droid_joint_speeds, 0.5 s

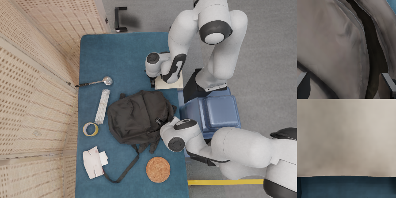R joints -14 15 8 -157 -13 171 142, 380 -271 7, -1 0 -100, 1 100 0, 85. L joints -49 -12 22 -165 -51 163 110, 340 62 126, 8 -39 -92, -71 62 -33, 62. Camera 430 183 1195, -1 -25 -97, -100 6 0

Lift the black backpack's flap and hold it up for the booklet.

[-0.15, -0.23, 0.21, 0.00, 0.20, -0.22, -0.15, 0.00, 0.00, 0.00, 0.00, 0.00, 0.00, 0.00, 0.00, 0.27]
